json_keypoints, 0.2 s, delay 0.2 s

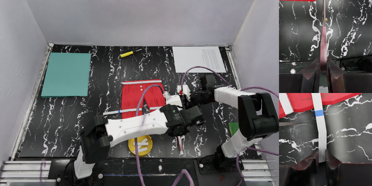R 288 -202 18, 18 65 -74, 97 -26 1, 12. L 131 -113 137, 44 -23 -87, -1 -97 25, 9. Camera -171 92 945, 52 -7 -85, -10 -100 2
{"right": {"points": [266.9, -280.2, 106.6, 272.8, -197.7, 18.3, 303.6, -205.8, 18.4]}, "left": {"points": [78.1, -86.0, 241.4, 130.9, -127.4, 140.9, 131.3, -99.1, 133.6]}}

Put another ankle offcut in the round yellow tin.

{"right": {"points": [264.9, -278.2, 129.1, 276.3, -198.2, 39.8, 295.6, -203.4, 39.8]}, "left": {"points": [78.1, -86.2, 241.5, 131.0, -123.1, 139.8, 131.2, -103.8, 134.8]}}
